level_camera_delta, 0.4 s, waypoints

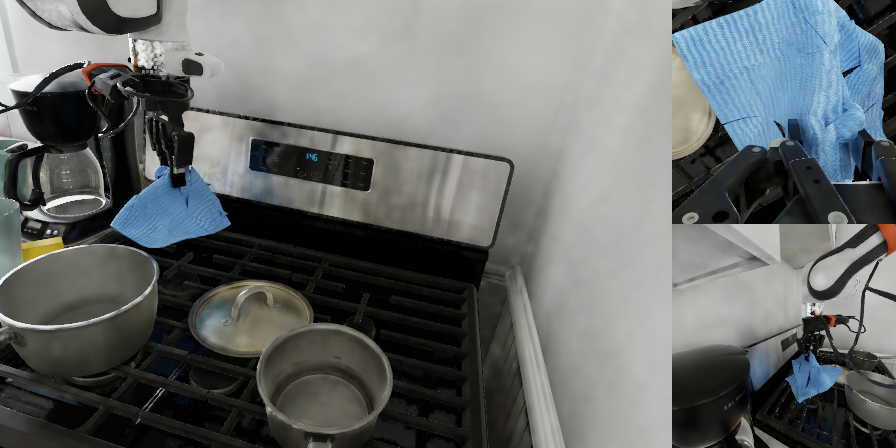R -255 268 695, 1 100 1, -66 0 75, 38. Camera 474, 4 43 90, 100 -10 0

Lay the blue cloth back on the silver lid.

R548455469499507501462
